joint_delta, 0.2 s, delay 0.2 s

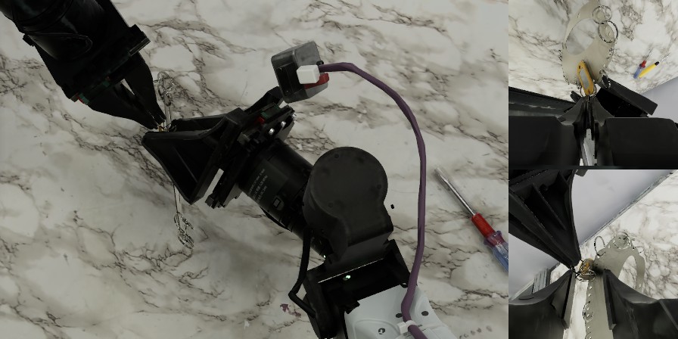R joints 43 123 75 51 -29 36, 365 169 177, 32 94 4, 78 -24 -58, 33. L joints -6 110 111 -81 18 -62, 367 192 203, 13 -31 -94, 80 -53 28, 2. Camera 134 -4 755, 36 14 -92, 37 -93 0

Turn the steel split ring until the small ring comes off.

R502485486503506499501 L501499501501499504498
